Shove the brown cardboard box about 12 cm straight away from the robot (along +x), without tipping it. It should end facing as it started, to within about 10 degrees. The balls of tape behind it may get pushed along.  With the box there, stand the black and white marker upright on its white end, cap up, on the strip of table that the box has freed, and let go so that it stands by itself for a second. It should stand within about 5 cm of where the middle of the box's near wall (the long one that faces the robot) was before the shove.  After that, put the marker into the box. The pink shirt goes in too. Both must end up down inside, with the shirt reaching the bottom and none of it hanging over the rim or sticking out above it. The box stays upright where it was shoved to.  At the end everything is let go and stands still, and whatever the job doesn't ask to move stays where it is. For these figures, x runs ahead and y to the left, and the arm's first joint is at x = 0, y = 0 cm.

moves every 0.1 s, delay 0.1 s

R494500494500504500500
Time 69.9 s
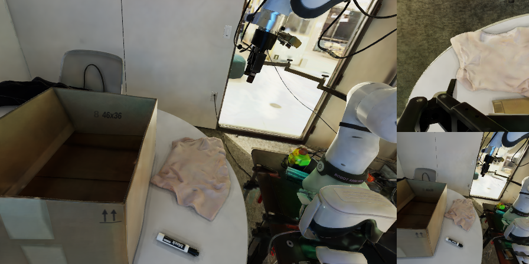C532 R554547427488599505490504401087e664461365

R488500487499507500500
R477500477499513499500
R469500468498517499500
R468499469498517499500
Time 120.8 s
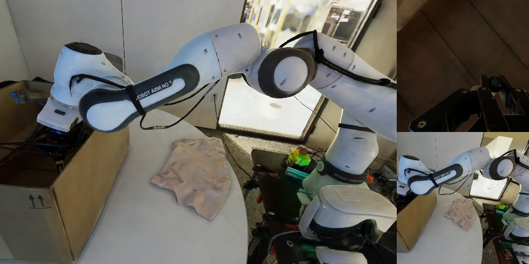C532 R411607362463593501560523577018e551524370

R493506500500498503490
R493505501500498503490
R493504501500498503490
R493504501500498503490
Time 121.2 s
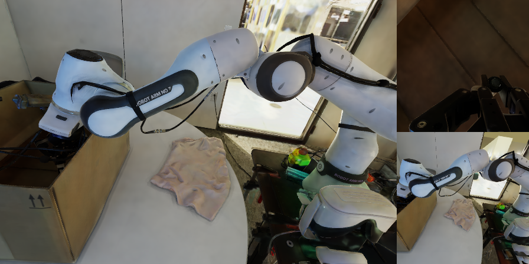C532 R411611362463593500559523577018e551526370

R493501501500498503490
R493499501500498503490
R493497500500498503490
R493495500500497503490
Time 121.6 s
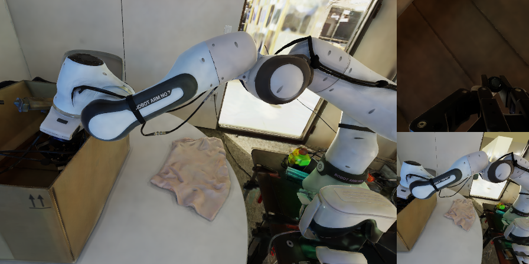C532 R411613362463593500560523577018e551528370

R493495500500497503490
R493495501500498503490
R495496501
R497498500
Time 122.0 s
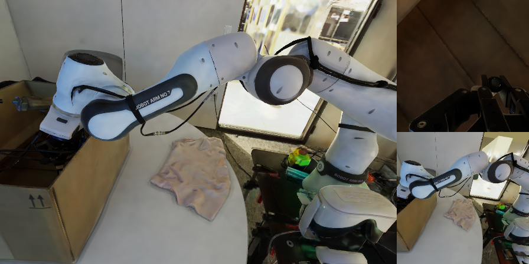C532 R409612363461592500558524578018e551528370

hold
hold
hold
hold
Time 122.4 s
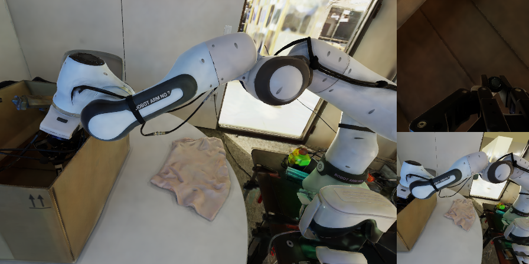C532 R409611363460592500557524578018e551528370

R500500499499500500522
R500500499499500500522
R500500500499500500522
R501500500500500499514
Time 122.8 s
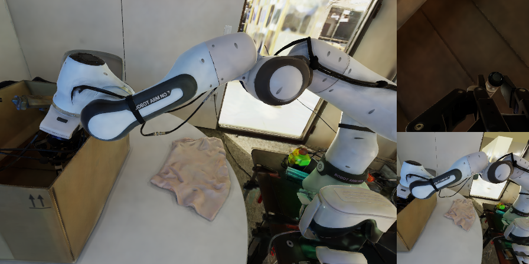C532 R409611363460592500557525578029e551528370

R501500500500500499506
hold
hold
hold
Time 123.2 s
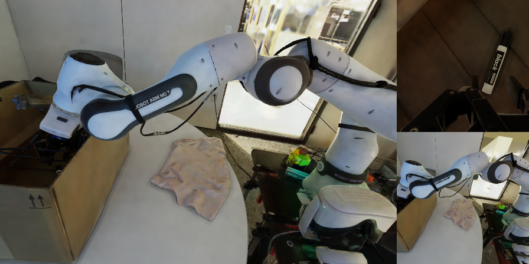C532 R409611363460592500557525578040e551529370

hold
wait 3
R501486500498505500500
R500472500495511500500
R501453501492518500500
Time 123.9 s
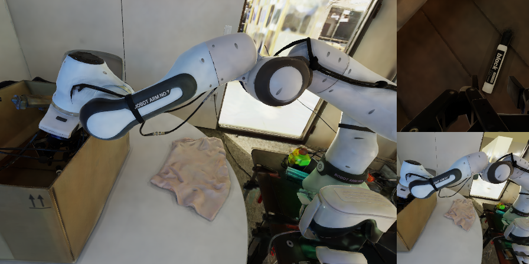C532 R408610362460592499558526577040e551528370

R503439501491523499500
R507431501490525498500
R511430501490526498500
R516433501490527498500
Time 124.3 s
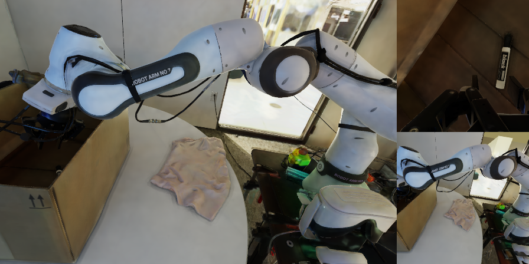C532 R406594362459591498572533561040e552522369

R521438502490527497500
R527442503490527497500
R531444503490527496500
R539451504490528496500
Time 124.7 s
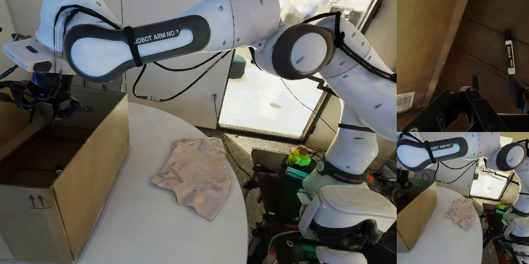C532 R408574361458591498584539537040e555510369

R545458503490528495500
R554470502492528494500
R562479502493527493500
R554489502495521494500
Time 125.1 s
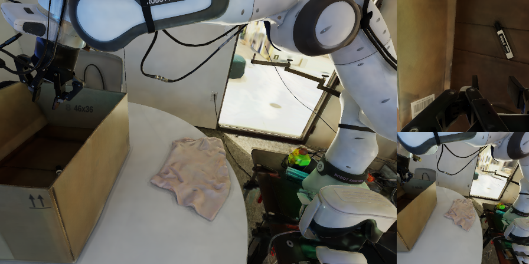C532 R415561361460592499591540510040e561497368

R558496501495520494505
R561501502496520494506
R558503502496518495500
R560503500496519495500
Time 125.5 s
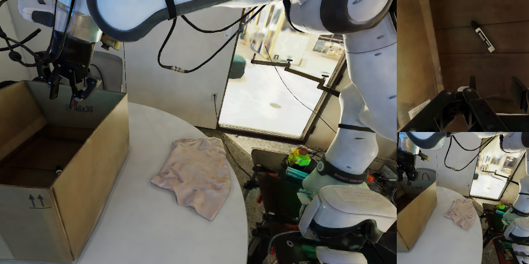C532 R427559360466594501594534491045e568485367

R562502499496520496500
R559502499497519496500
R560502498496519497505
R562503498496519497505
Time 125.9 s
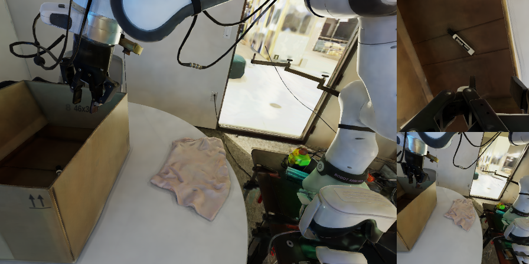C532 R440560360472596503592527473046e576477366

R559503499496518497500
R560503499496519497500
R561503498496520497500
R558503498497518498500
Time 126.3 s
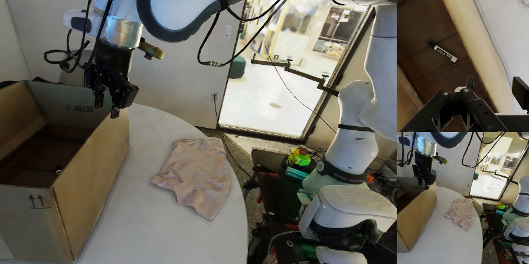C532 R454561359478598503587521456050e584470365

R559504497497519497506
R561505497497520497506
R556505497497518498505
R557508497497519497500
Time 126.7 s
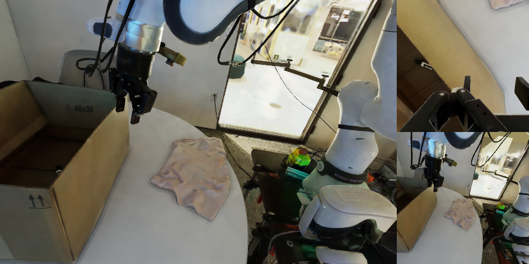C532 R467562357483599503579515440056e592465365

R558511497496521497500
R551510498497518498500
R551514497498519498500
R551517496498521499500
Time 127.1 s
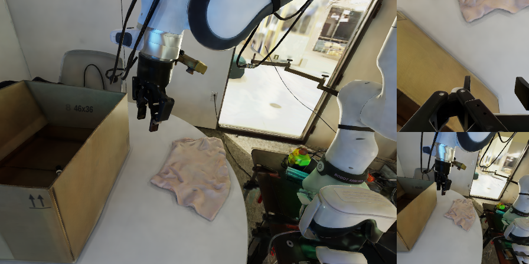C532 R479565356488599502567509426056e599461365

R543516496498518500500
R543520495498519500500
R543523495498521500500
R536520496499518501500
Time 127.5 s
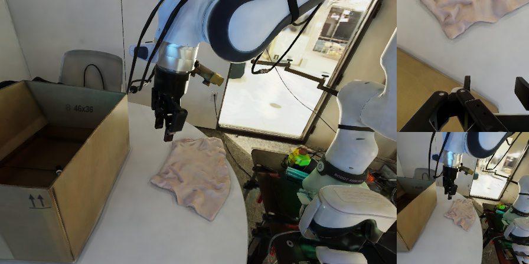C532 R490571354493600501552505415056e604459365

R536524496499519501505
R537528495499521501505
R532524496499518502500
R532528494500519502500
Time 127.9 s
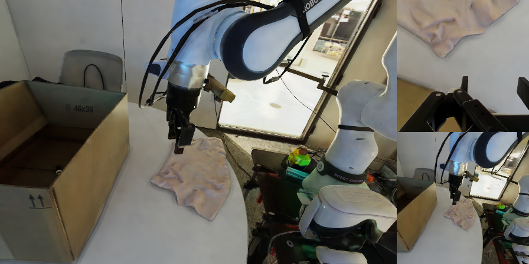C532 R498578353495600501535502407061e606458365

R532531493500521502500
R528527494500518502500
R528531493500518501500
R527535493500520501500
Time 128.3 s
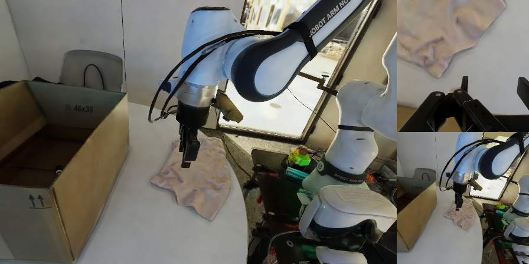C532 R505587351496600500517501401061e606458364

R523533494500517501500
R524537492501518501500
R525540491501520501500
R522535492501517501500
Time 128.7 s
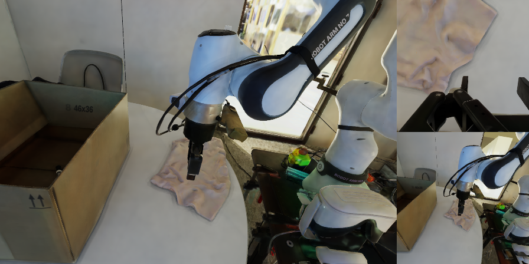C532 R511596349498600500498500400061e604459364

R524538492501518501500
R524540493501519501500
R522535494501517502500
R523535494501517501500
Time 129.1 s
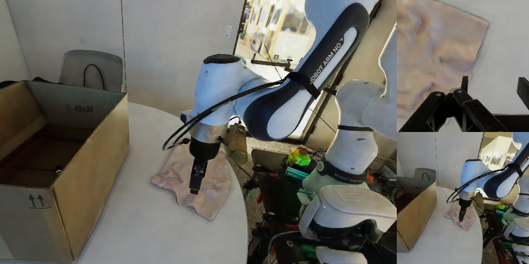C532 R516607347499600500479500402061e600461362

R522533494501516501500
R520530495501515501500
R517525496501512502500
R516521497501510502500
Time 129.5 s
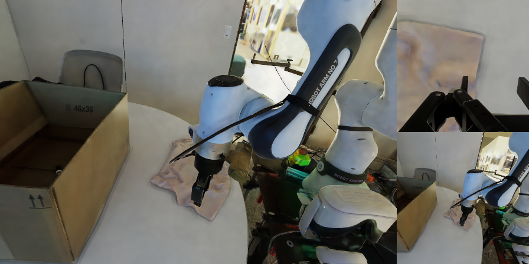C532 R521616345501600500463501407061e595464360

R515517498500508502500
R514515498500507502500
R513513498500506502500
R513511497500506501500
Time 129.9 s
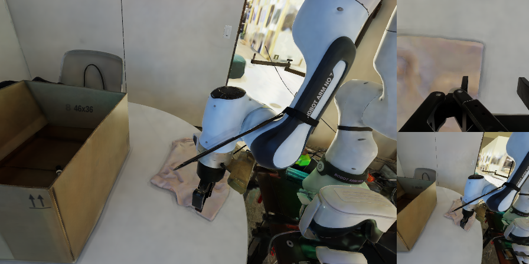C532 R523621344501600500456501410061e592465359

R512511497500505501500
R512510497500505501500
R512510497500505502500
R511507497500504502500
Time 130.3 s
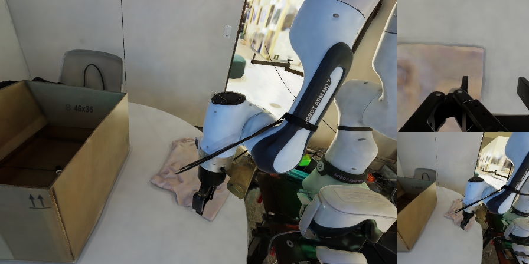C532 R524623344501600501452501412061e590466358

R510505498500502502500
R509503498
R509501499
R509501499
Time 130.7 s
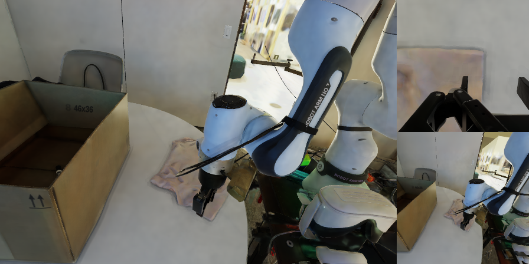C532 R525625344501600501450501413061e589467358

R509501499
R508501499
R506499499
R503498499
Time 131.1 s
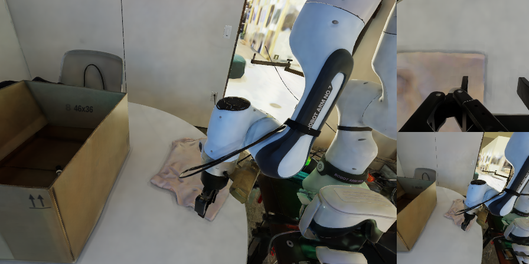C532 R526626343500600500449500414061e590467358

R501497500
R500496500
R499496501
R500497501
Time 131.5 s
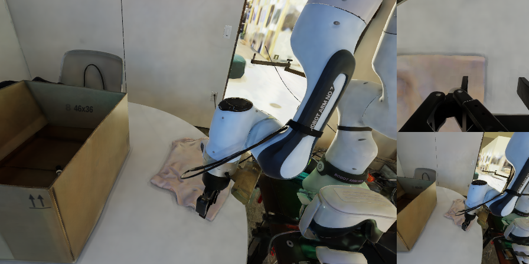C532 R527625343499600500449500414061e590467358

hold
hold
hold
hold
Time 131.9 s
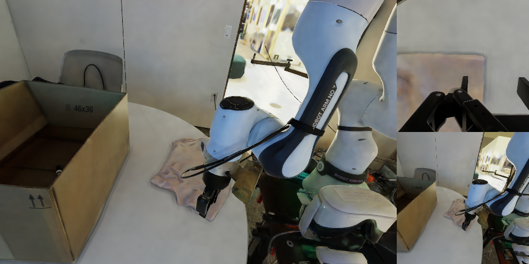C532 R527625343499600501450500414061e590466358

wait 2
R503512503
R505522504
R505524504
R502529502
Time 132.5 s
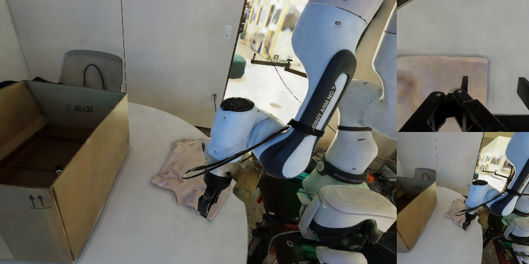C532 R528626344500600501449501414061e590467358

R500529501
R498528501
R497525501
R495522500
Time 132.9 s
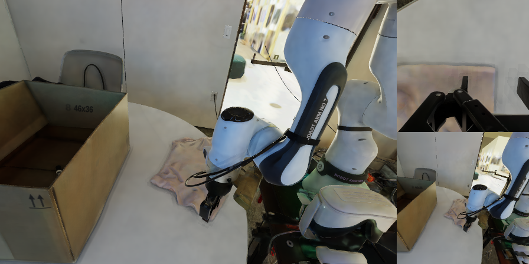C532 R531632344500600501449501414061e585470357

R493520500
R492519499
R491518499
R491517499
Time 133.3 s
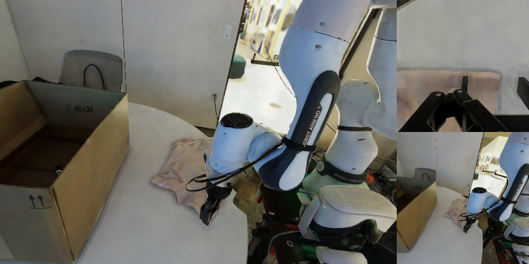C532 R531636345500600501449501414061e582472356

R492515499
R492513499
R492512499
R492512499
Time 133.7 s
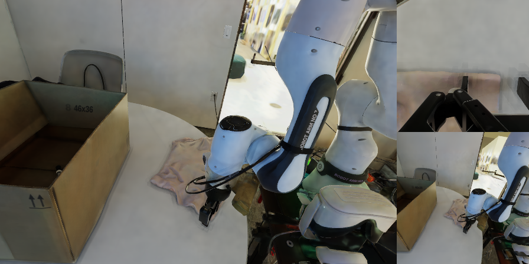C532 R531637345500600501449501414061e581473356

R492511499500500501460
R493511499500500501460
R493511499500500501460
R494511498500500501460
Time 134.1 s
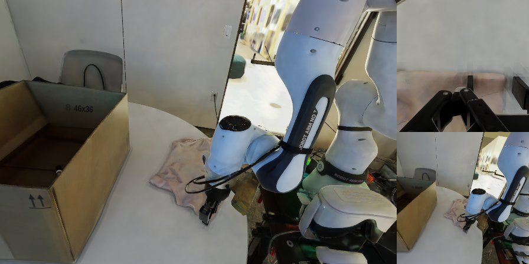C532 R530637345500600501449501414046e581473356

R495512497500500501460
R498514498500500500468
R499515499500500499477
R500515500500500499486
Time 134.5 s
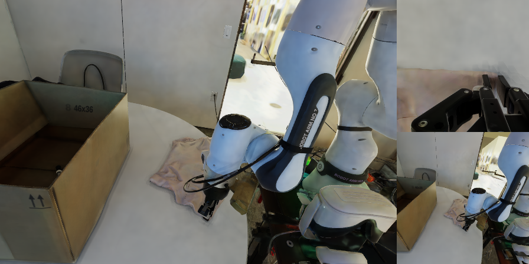C532 R529636345499600501449500414012e581473356

R500515500500500499491
R500514500500500499491
R500514500500500499491
R500514500
R500514500
R500514500
R500514500
R500514500
R500514500
R500514500
R500514500
R500514500
R500514500
R500514500
R500514500
R497499504499498497491
R494484508498496496491
R490462514497493493491
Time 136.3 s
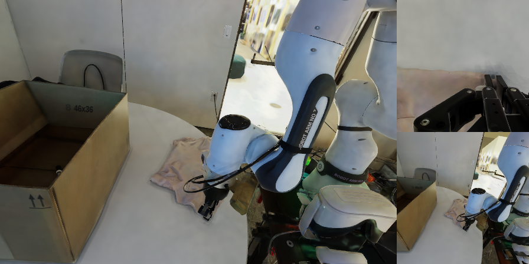C532 R529637345500600500449500414009e582473357

R486441519497491491491
R483423520496490490491
R482414518495489491491
R485412514494489491491
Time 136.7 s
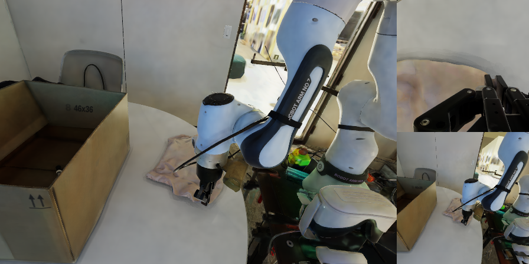C532 R525624352509600500455504411009e588467363

R487414511493489491491
R488417509493488490491
R487419507493488490491
R486420506493486490491
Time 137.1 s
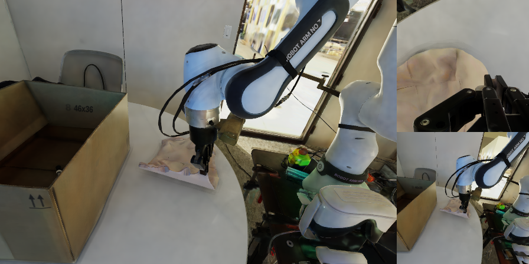C532 R521599359518598499465505407009e601460367

R484421505494485489491
R483421504495483489491
R482421505496481489491
R481421506497478489491
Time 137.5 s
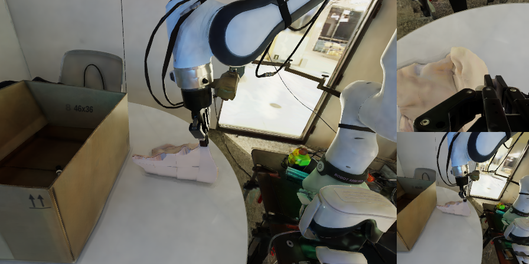C532 R518576363529596499478506403009e606459367

R480421506498476489491
R479423504499475489491
R477426502500473489491
R476429498501472489491
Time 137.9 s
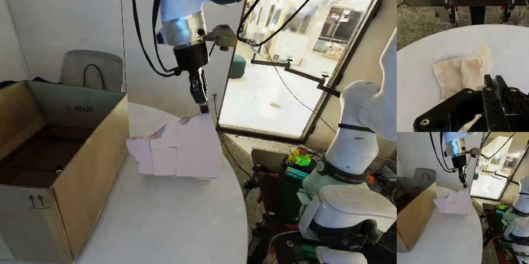C532 R514552368538592508499508400009e604459367

R476432495502471489491
R475433494502471490491
R474434493502471490491
R474435493502471492491
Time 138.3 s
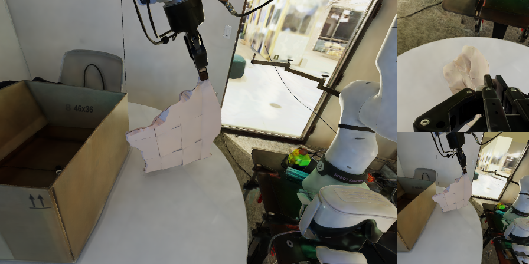C532 R510531371542588523526513404009e598462366

R473435493502471493491
R473437492503471495491
R473437491503471496491
R473439490503471497491
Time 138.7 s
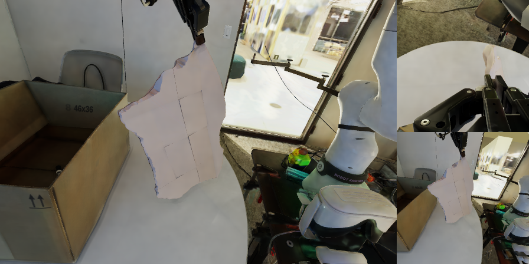C532 R504511372537584540551518416009e592465363

R473440490503470498491
R473443490502471499491
R473445489502471500491
R474446489503471501491
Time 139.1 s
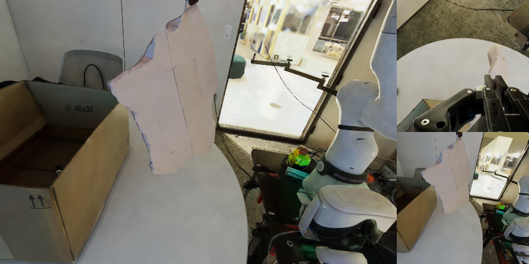C532 R497493373523580555571525434009e590467359

R474448489503471502491
R471450488503470503491
R469450488503469504491
R467452489504469505491
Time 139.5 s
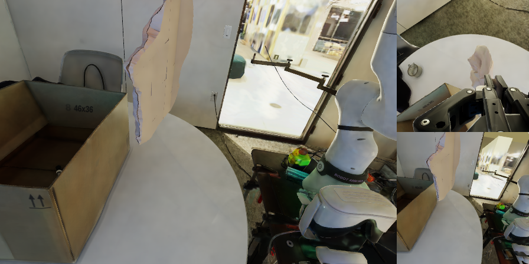C532 R490477373505577563584531455009e590467357

R466453489504469506491
R463456489504469506491
R460460489505469507491
R457466490505471507491
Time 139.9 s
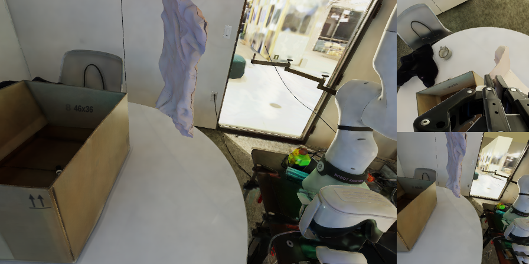C532 R480462372482573565590540480009e593465357

R455472491505472507491
R465482492504478505491
R463488491504479505491
R460491490504479505491
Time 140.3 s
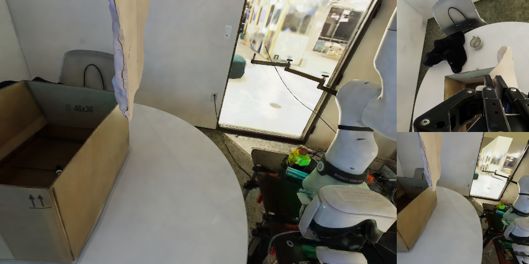C532 R468453372461568562587549502009e595464358

R461493488503480505491
R459496488502480505491
R456499488501480506491
R451502487501479506491
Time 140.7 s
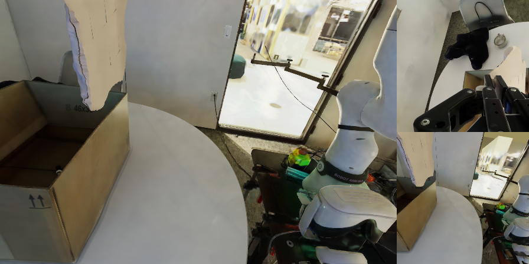C532 R456450372447561558582554518009e594464360

R449508487500480506491
R448512486500480505491
R447515486499481505491
R460512486499485503491
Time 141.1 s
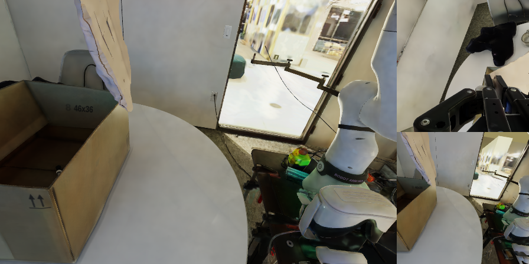C532 R442451371434555551574560532009e592465362

R465519487498488501491
R468526486498489499491
R466531486498489498491
R472525487498491499491
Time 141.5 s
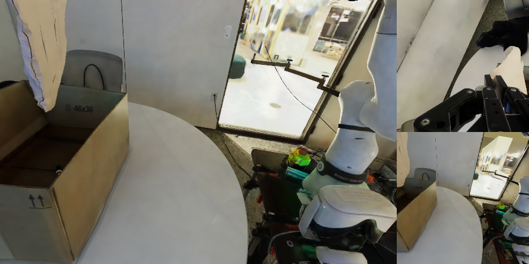C532 R432457371429554546570560538009e587468364

R479530488498494497492
R486535489498497495492
R489540489498499493492
R492533489498499494492
